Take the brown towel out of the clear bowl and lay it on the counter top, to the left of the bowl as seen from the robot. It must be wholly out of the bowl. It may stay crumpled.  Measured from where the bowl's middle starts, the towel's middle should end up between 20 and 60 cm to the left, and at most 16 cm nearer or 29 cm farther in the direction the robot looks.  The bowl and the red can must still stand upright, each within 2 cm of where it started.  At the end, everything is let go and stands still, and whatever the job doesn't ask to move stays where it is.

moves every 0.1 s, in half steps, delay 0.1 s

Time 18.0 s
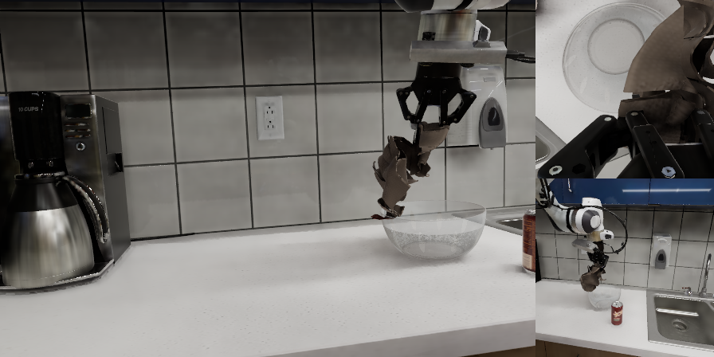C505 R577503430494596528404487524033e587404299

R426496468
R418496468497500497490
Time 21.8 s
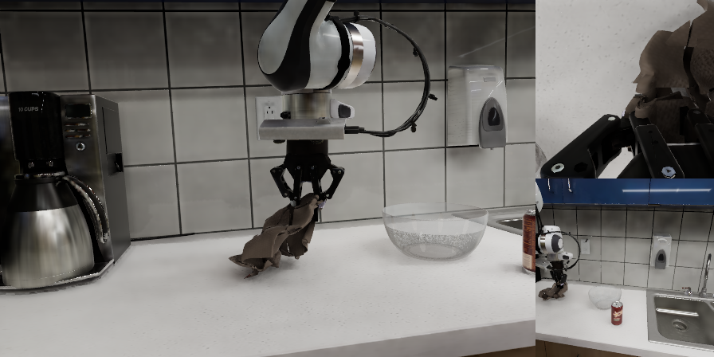C505 R519535419498600507404496526028e570419318

hold
hold
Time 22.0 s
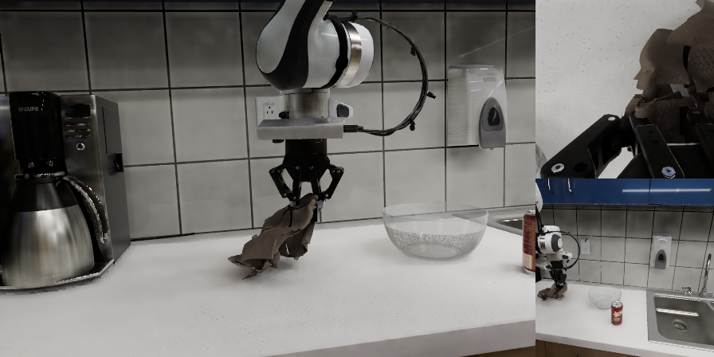C505 R518535418499600506403497526028e569419318

hold
hold
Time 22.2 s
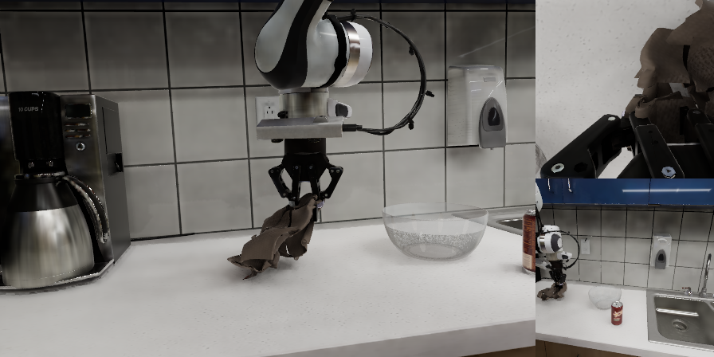C505 R518535418499600506403498526028e569419318

hold
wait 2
R504500501499500502518
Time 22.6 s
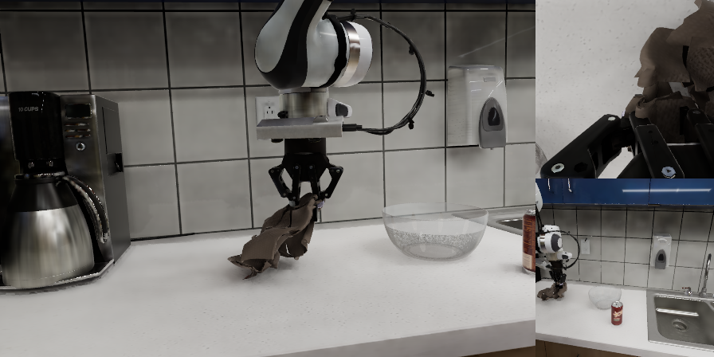C505 R518535418499600506403498526028e569419318

R506500500499500502518
R506500500499500502518
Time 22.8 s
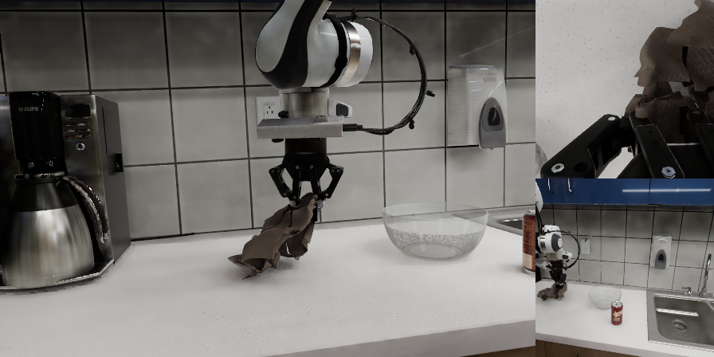C505 R519535418499600506403498526030e570419318

R505500497500500500512
R501478496
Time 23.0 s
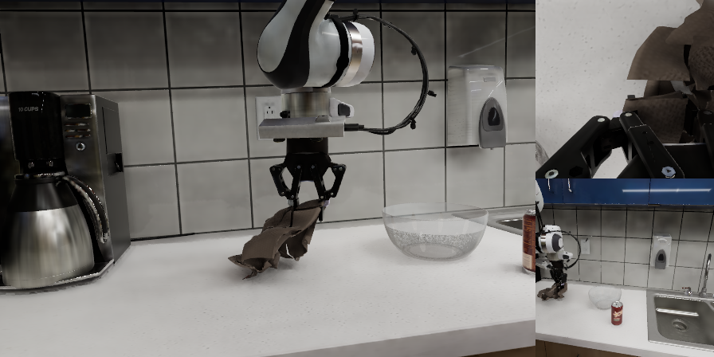C505 R519535419499600506404497527044e570419318

R499456496
R500420481504498501517
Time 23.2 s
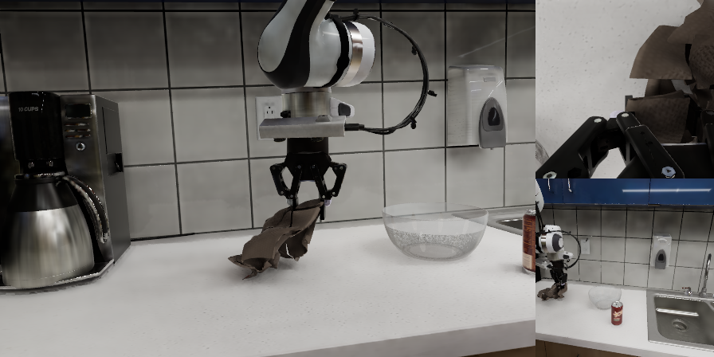C505 R519535419499600506404497527046e570419318

R504388468508498502517
R507380444514500502539
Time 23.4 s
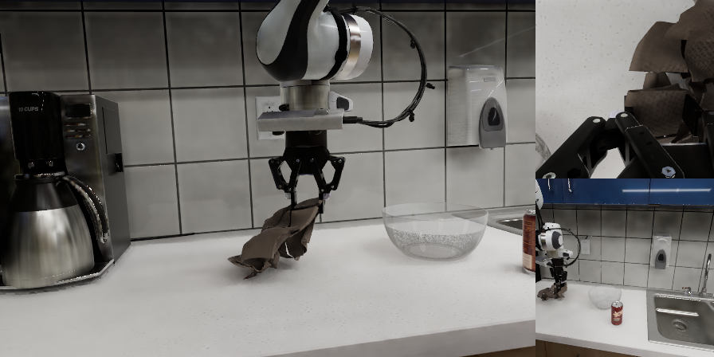C505 R519532419499600506404497526047e570418318

R511384424516500503531
R515422427512500502522
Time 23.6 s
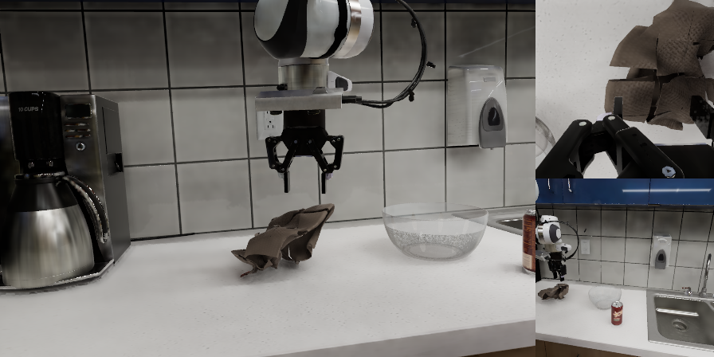C505 R518521418498599510403496526068e572414312

R516456442508500502514
R515484461506500502506
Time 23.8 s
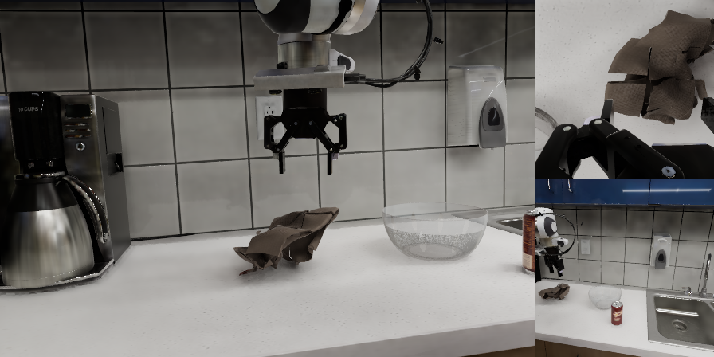C505 R518515414498599513403495525084e573410306

R510500476
R505504485
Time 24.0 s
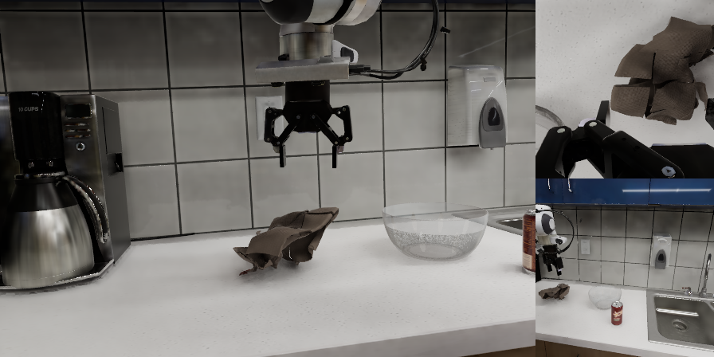C505 R519513412499599513403496525087e574408304

R504502489
R503498490
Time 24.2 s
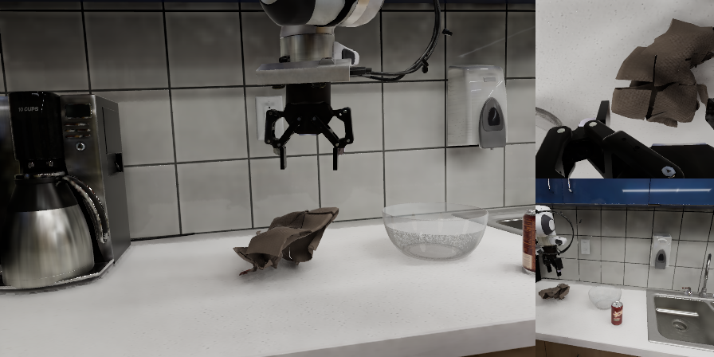C505 R519514411499599513403495525087e574408303

R504494493
R504492495
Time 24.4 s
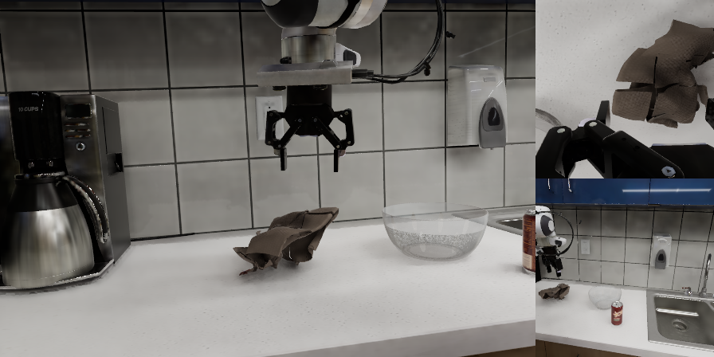C505 R520515410498599514403495525087e574407302

R501494498
hold
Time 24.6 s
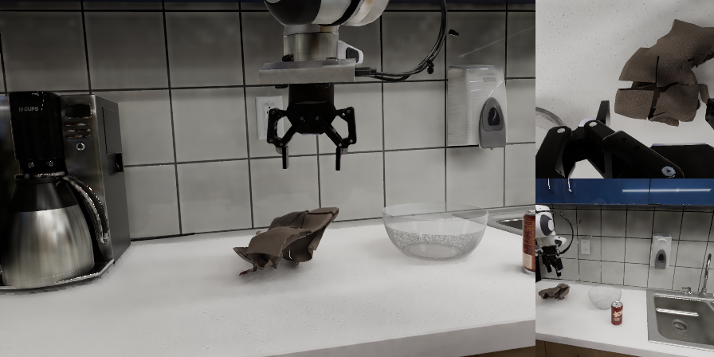C505 R520514410498599515403494525087e574407301

R494502500
R494504500
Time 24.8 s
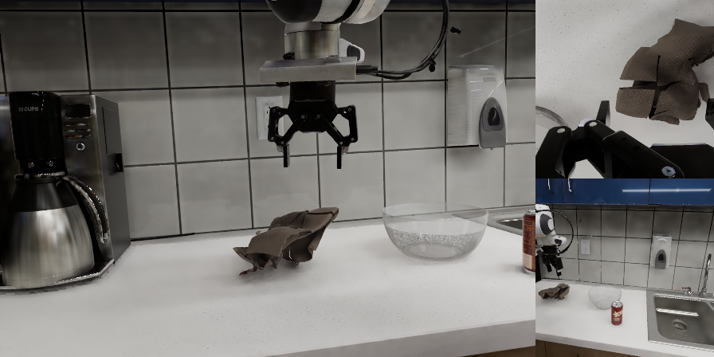C505 R521513410498599515404494526087e575406301

R494504500
R495504503
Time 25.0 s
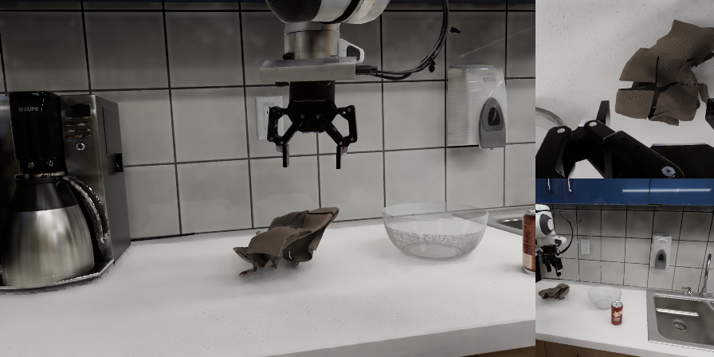C505 R520513410498599515404494526087e575406301

R497504503
R499502504
